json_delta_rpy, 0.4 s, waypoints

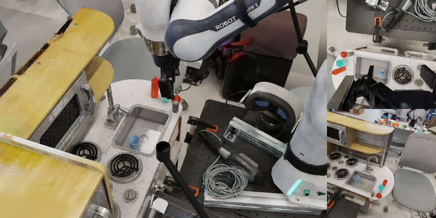R 401 -17 402, -12 -20 -97, -17 97 -18, 82. Camera 174 659 1043, 25 -65 -72, -93 -36 0

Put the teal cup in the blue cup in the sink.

{"arm": {"position": {"x": 59.1, "y": -132.7, "z": -104.0}, "rotation": {"roll": 4.0, "pitch": -4.5, "yaw": -10.9}, "grip": 0.93}}
